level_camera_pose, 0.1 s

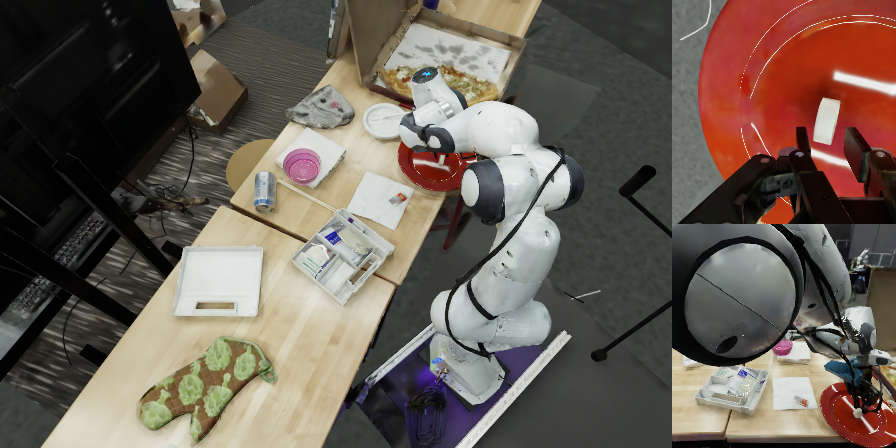R 341 1126 846, 33 94 -3, -94 33 11, 32. Camera 1169, 0 89 46, 100 0 0
R585781462533594497406533511032

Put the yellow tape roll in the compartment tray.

R583781463533594499406533510036
